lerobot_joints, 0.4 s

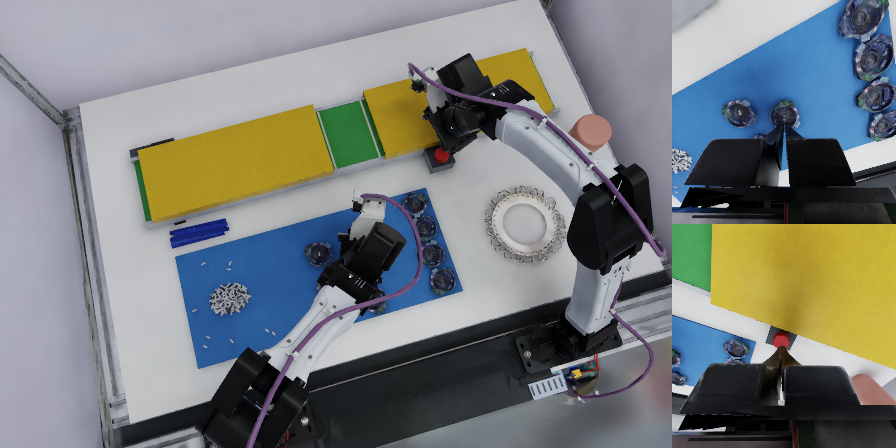R joints 15 117 97 -49 -3 -7, 432 -187 82, 34 14 -93, 37 -93 0, 0. L joints -51 95 54 -17 -17 -25, 259 43 43, 54 -21 -81, -36 -93 -1, 2. Camera 44 151 1052, 28 -8 -96, -27 -96 0
{"right_j1.pos": 14.9, "right_j2.pos": 117.4, "right_j3.pos": 97.2, "right_j4.pos": -48.8, "right_j5.pos": -2.8, "right_j6.pos": -6.5, "right_grip.pos": 0, "left_j1.pos": -51.5, "left_j2.pos": 94.9, "left_j3.pos": 54.4, "left_j4.pos": -17.3, "left_j5.pos": -16.6, "left_j6.pos": -25.2, "left_grip.pos": 2}

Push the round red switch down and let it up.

{"right_j1.pos": 14.9, "right_j2.pos": 117.4, "right_j3.pos": 97.2, "right_j4.pos": -48.9, "right_j5.pos": -2.9, "right_j6.pos": -6.5, "right_grip.pos": 0, "left_j1.pos": -51.7, "left_j2.pos": 94.3, "left_j3.pos": 55.3, "left_j4.pos": -18.6, "left_j5.pos": -18.2, "left_j6.pos": -26.7, "left_grip.pos": 0}
